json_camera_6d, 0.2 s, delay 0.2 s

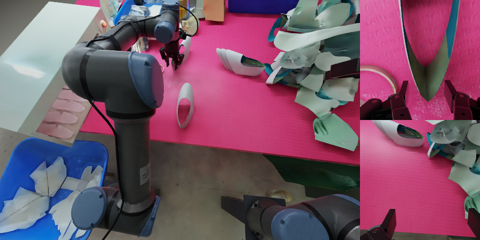R 404 -106 385, 9 -7 99, 100 3 -9, 87. L -46 -308 909, -2 53 85, 89 40 -22, 48. Camera 764, -6 -39 -92
{"right": {"position": [0.404, -0.106, 0.385], "rotation": [0.024, -0.997, -0.077, 0.996, 0.031, -0.089], "gripper": 0.087}, "left": {"position": [-0.046, -0.308, 0.909], "rotation": [0.456, -0.749, 0.481, 0.890, 0.398, -0.223], "gripper": 0.048}}

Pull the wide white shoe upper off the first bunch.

{"right": {"position": [0.404, -0.106, 0.385], "rotation": [0.024, -0.997, -0.077, 0.996, 0.031, -0.089], "gripper": 0.087}, "left": {"position": [-0.048, -0.308, 0.910], "rotation": [0.456, -0.747, 0.484, 0.890, 0.397, -0.225], "gripper": 0.004}}
